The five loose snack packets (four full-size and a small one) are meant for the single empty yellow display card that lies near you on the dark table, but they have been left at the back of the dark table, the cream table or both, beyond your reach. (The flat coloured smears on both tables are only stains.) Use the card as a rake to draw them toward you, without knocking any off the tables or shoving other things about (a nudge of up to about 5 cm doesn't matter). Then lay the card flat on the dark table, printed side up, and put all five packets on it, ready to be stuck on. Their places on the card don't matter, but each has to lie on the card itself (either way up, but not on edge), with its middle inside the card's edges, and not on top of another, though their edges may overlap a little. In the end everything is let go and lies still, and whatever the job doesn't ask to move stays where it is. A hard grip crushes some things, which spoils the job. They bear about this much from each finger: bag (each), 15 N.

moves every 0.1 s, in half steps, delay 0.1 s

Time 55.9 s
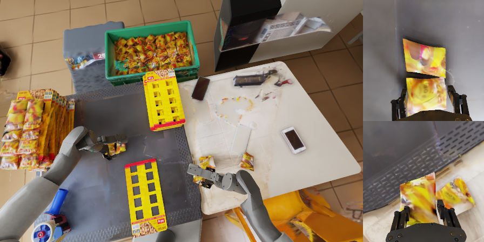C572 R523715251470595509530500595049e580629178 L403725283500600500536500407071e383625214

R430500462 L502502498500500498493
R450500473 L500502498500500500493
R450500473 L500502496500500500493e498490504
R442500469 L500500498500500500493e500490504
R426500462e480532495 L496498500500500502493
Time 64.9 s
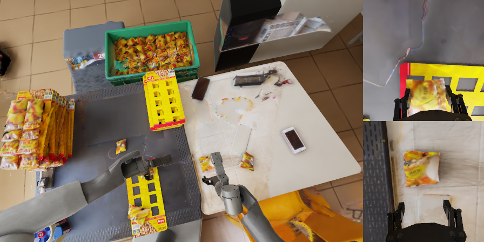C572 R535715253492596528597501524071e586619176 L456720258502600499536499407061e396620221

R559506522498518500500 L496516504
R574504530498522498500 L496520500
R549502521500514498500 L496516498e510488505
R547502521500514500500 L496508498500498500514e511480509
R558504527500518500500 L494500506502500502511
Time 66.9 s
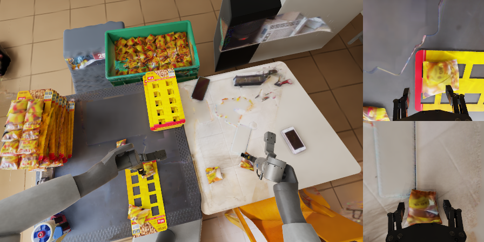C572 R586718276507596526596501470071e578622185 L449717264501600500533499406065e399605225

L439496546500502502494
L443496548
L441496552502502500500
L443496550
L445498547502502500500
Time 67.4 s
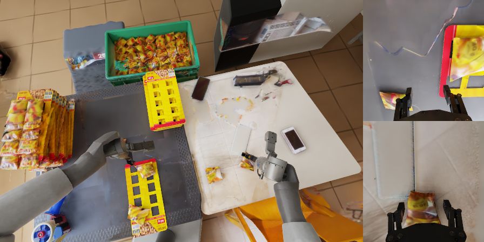C572 R586718277508596526595501470071e577622186 L434717276501600500529499404057e397603225

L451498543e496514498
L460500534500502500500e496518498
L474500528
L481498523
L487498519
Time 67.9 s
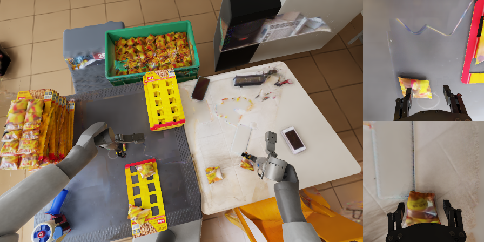C572 R587718276508596526595501470071e577622186 L423717284500600499527499404057e397606224

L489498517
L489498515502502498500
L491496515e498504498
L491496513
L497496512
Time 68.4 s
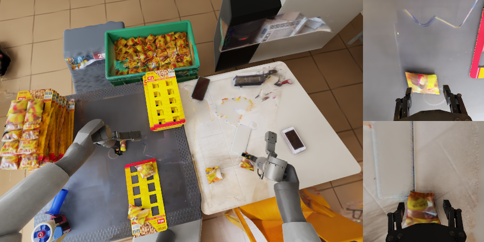C572 R587718276508596526595501470071e577622186 L419717287499600499526500404057e397608224

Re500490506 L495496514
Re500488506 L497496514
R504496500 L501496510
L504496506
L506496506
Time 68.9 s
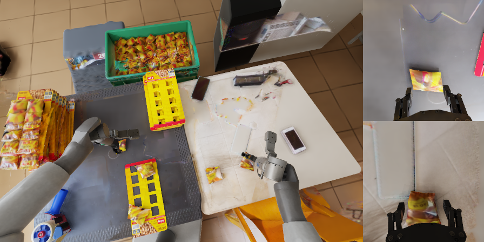C572 R586718277508596526595501470071e577620186 L417717288500600499527499404057e398609224

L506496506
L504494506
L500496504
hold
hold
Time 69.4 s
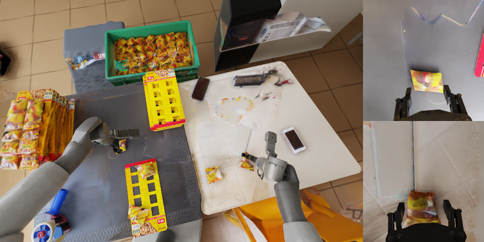C572 R586718276508596526595501470071e577620186 L418717289501600500527500404057e398608224

hold
R498506500500496500500
R494514500500490500500
R496526498498494500500
R496536500
R498538498
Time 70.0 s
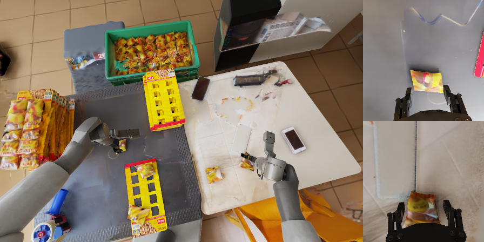C572 R586721277506596527596501474071e576621187 L418717289501600500527500404057e398608224

R498536494
R498520496500500498495
R498510496500500498495
R496504498500498500493
R500504496498500500493
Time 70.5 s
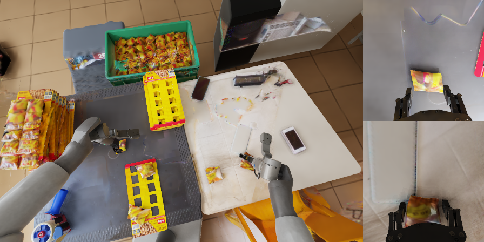C572 R586726277507596527597500474066e573623189 L418717289501600500527500404057e398608224

R500504496498500500493
R498502498500500500493
R496502500500500502493
R498502498500500502493
R502502498500500500493
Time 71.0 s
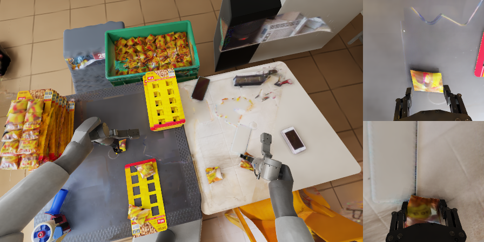C572 R586726277506596527596501474058e573623189 L418717289501600500527500404057e398608224

R500502498500500500495
R500502498500500500506
R500482498
R500464498
R502448506
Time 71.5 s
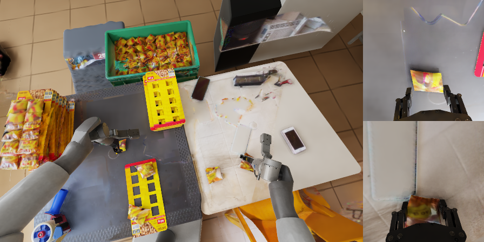C572 R585725275507596526597500474058e574623188 L418717289501600500527500404057e398608224

R501440510
R500460508
R500482508
R500494504
R500496504
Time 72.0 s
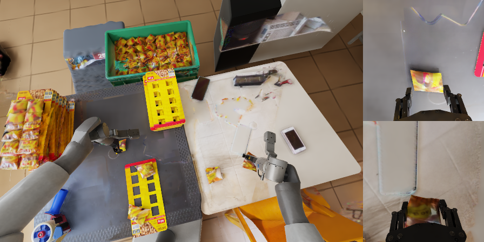C572 R586717276506596526597501474058e578619185 L418717289501600500527500404057e398608224

R502496504
R502496504
R502496504
R500496504
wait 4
R478498493500494500500 L504506500
R455498487500490500500 L506512498
R437498480500488500500 L504520498
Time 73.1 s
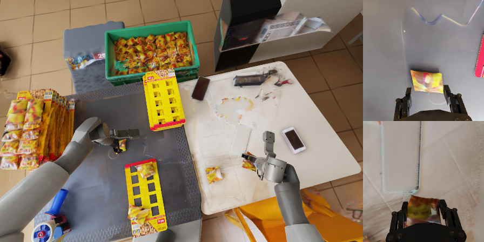C572 R583716276506596527597500476058e579619185 L418718289501600500527500404057e398609224

R430502474498486500500 L502526500
R428502474498484502500 L502528500
R428500476500484502500 L502526498
R430500474500484500500 L502522498
R428500474498484500500 L502520500
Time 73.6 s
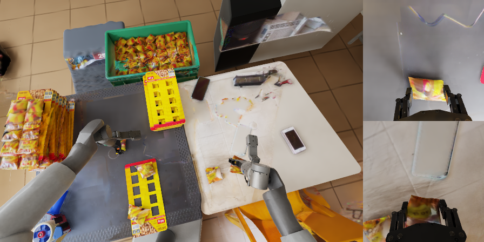C572 R566715271503596528599500489058e582619181 L418723289501600500527500404057e401613224

R457502483498492500500 L502512500
R457502483500492500500e500514492 L502504498500498500495
R443502477500488500500 L502500500500498500495
R426504472498484502500 L502500500500500500493
R455504483498490500500 L502500500500500500493
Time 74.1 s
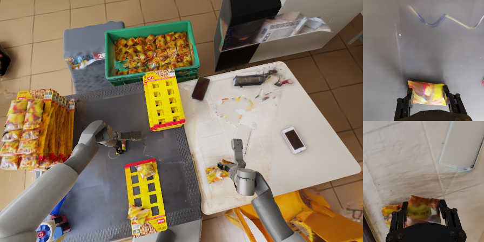C572 R552715266500596528600500499058e582620180 L418725289501600500527500404052e402615224

R453502483500490500500 L502500500500500500493
R441502478500488500500 L502500500500500500493
R424504473498486502500 L500500500500500500493
R451504483498490502500 L500500500500500500493
R453504483498490500500 L500500500500500500493
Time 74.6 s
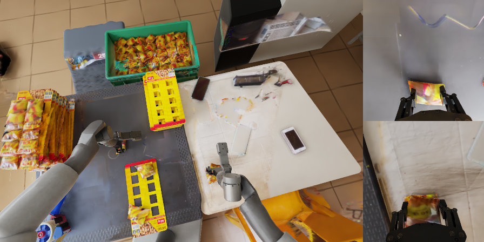C572 R538714262497596527600501508058e581622181 L418725289501600500527500404040e402615224

R443504477500488498500 L500500500500500500493
R422504473500486502500e484526505 L500500500500500500493
R453506481498492502500e488520501 L500500500500500500493
R453504483498490502500 L500500500500500500495
R441502480500488500500 L500500500500500500495
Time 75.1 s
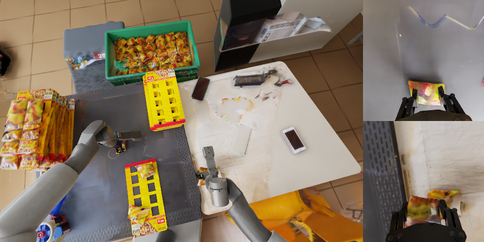C572 R525715258495596527599501517058e578625182 L418725289501600500527500404035e402615224

R424504473500484500500 L500500500500500500506
R451504481498490500500
R453504483498492500500
R443502479500488500500
R424502473498484502500
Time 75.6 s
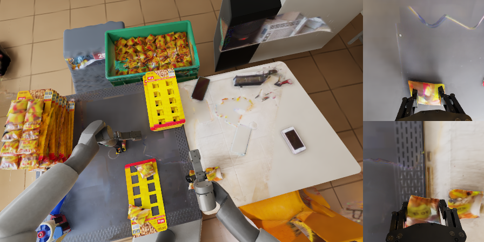C572 R512714254493596526597500526058e574627185 L418725289501600500527500404035e402615224

R455504481498492500500e480520503
R455504481500492500500e480522503
R439504478500488500500
R420502473498484502500
R453502481498490500500
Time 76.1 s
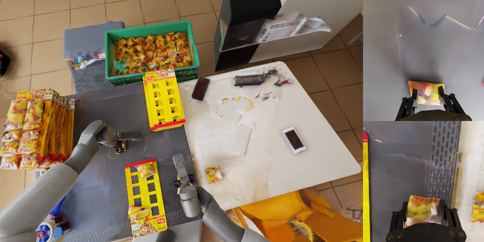C572 R499715250491596526594500534058e569631187 L418725289501600500527500404035e402615224

R457504481500492500500
R443504477500488500500
R424502473498484500500
R455502483498490500500
R457502483500492500500
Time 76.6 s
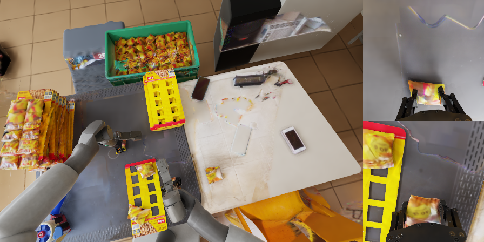C572 R483714245488596524590500545058e561634192 L418725289501600500527500404035e402615224

R445504479500490500500
R424502473498484502500
R457504483500490500500
R457504485500492500500
R443504479500490498500
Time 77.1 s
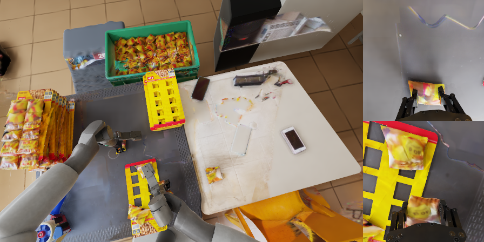C572 R471715241485596523585500552058e553635194 L418725289501600500527500404035e402614224

R441504478498490500500
R455520481 L500486500
R465536484 L500470500
R477540485 L498460502
R491538491 L498458502
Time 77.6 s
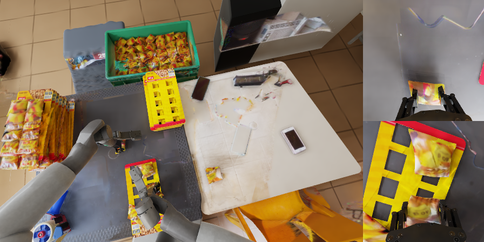C572 R459719238484596522583501556058e544638196 L419722288501600500527500404035e400612224

R500524496 L498474502
R498510494500500500514 L498490500
R498502496500500500512
R498502494500500500507
R498502494
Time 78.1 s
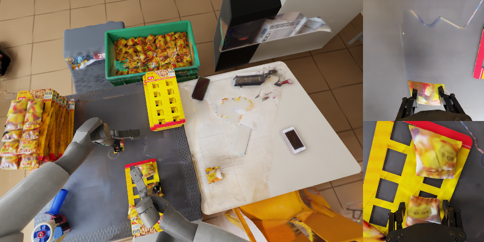C572 R459722238485596523583500555069e543639195 L419717289501600500527500404035e398608224

R498502494
hold
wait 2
R500488500
R500478500
R500474502
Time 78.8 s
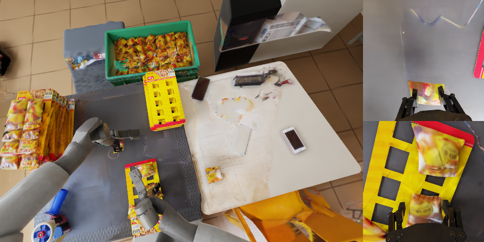C572 R459721236485596522583501556069e543639195 L418717289501600500527500404035e398608224

R504478506
R504482506
R504484506
R502484504
R502484504
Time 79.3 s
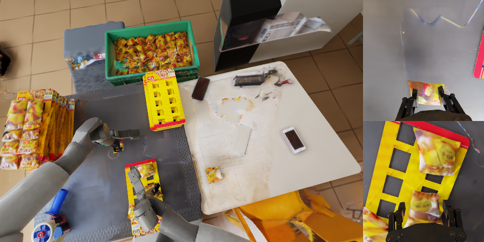C572 R459717236484596522583501556069e544638196 L418717289501600500527500404035e398608224

R502484504
R504490506e503482512
R502494506e503484512
R504496506
R504498502
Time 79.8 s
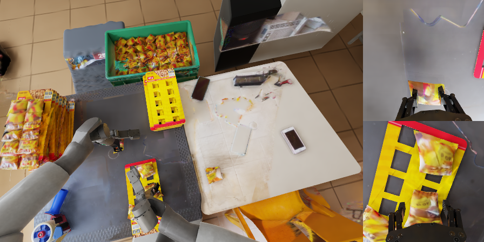C572 R459714237484596522583501556069e545636197 L418717289501600500527500404035e398608224

R502500502
R504500504
R502500504
hold
hold
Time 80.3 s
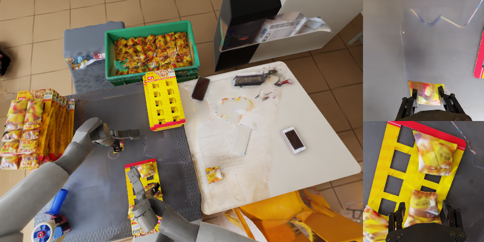C572 R459714237484596522583500556069e546635198 L418717289501600500527500404035e398608224

hold
R522500505498490498500
R547500509498482496500
R567500518500478496500
R569500516498476496500
R571500516498478494500
R569498516498476494500e541440512
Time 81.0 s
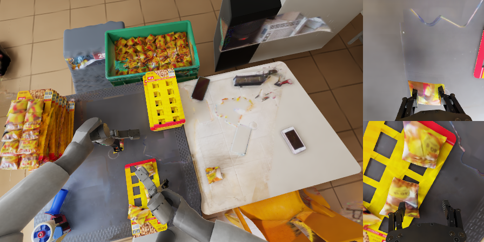C572 R472715239483597517571500570069e554629198 L418717289501600500527500404035e398608224

R573498516498474496500e539430514
R575496521500476494500
R575500518500476494500 L507500484
R573500516498476494500 L514498467
R575500518498478494500e516438507 L522496461
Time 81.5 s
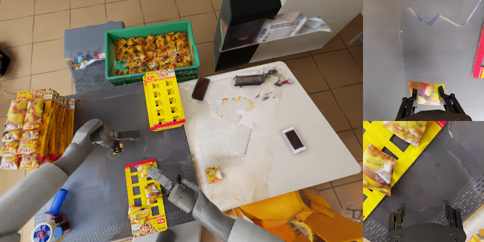C572 R489715242483598510553500585069e563615199 L418717287500600501527501404035e396607224

R571500520500478494500e512442507 L527494450498498498500
R573500520500476494500 L532496438
R573500518500476494500 L536496432e455502481
R551500513500486494500 L525496454e467506486
R549502511500488496500 L527498452
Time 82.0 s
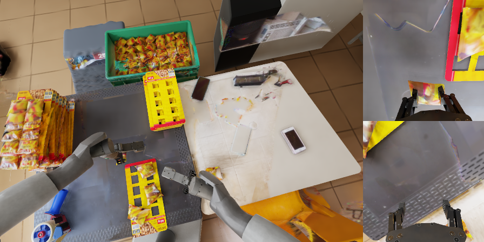C572 R506715246485599505534500594069e566603200 L424716273500600500528500404035e387605221

R557504513500480496500 L529500442
R573504518500478494500 L536500430500500498500
R549502513500486496500 L525500450
R551502511500486496500e513502491 L523500451
R559504512500478496500e515506489 L527500442498498500500
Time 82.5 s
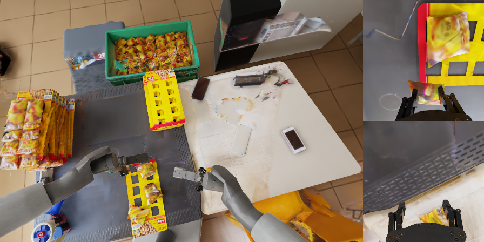C572 R518716248487599503520500598069e567599200 L430716261500600500529500404035e381606218

R569508514500480496500 L534502428
R547508507498486496500 L525502450
R551506509500486496500 L521502455
R561506514500478496500e511512489 L523502449500498498500e494504496
R573508516500478494500e515518487 L530504438e498504498
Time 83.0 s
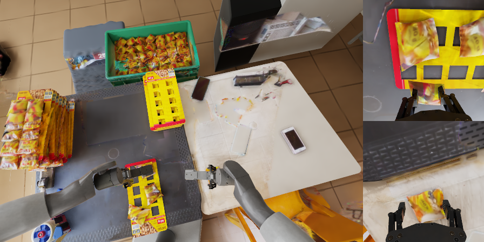C572 R534717251491600500499500600069e570599198 L436716247500600500531500405035e378610216

R545508507500488498500 L516502463
R542508505500488498500 L514518469
R555510509500480496500 L516534465
R542508505500490496500 L512542469e521506511
R514506499e506514494 L507540486e525494517
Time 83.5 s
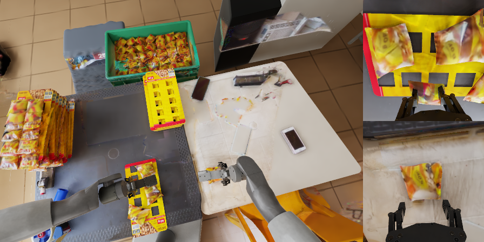C572 R547718254494600499484500599069e572601197 L440721237501600500531500405035e378613215

R498504498e506514494 L496520506502500502514
R496504496 L498506504500500502514
L502502502500500500509
hold
hold
